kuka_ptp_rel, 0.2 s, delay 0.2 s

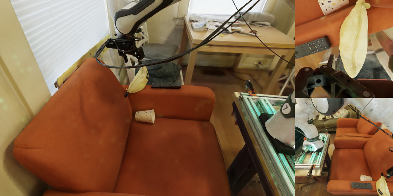R joints -29 55 4 -68 -17 117 93, 634 -367 349, -18 -12 -98, 93 -36 -12, 88. Camera 459 453 803, 8 -76 -64, -99 -13 3

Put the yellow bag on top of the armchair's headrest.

PTP_REL {A1 -0.38, A2 2.97, A3 -0.04, A4 1.82, A5 0.05, A6 1.05, A7 -0.72}
